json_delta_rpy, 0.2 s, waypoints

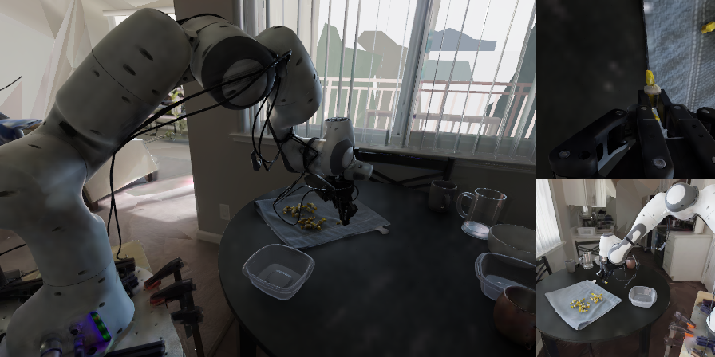R 714 -4 79, 19 -4 -98, 27 96 1, 14. Camera 62 -544 570, 50 77 -39, 84 -54 1

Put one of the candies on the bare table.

{"arm": {"position": {"x": -69.1, "y": -70.6, "z": 6.8}, "rotation": {"roll": -0.4, "pitch": 0.5, "yaw": 13.0}, "grip": 0.00}}
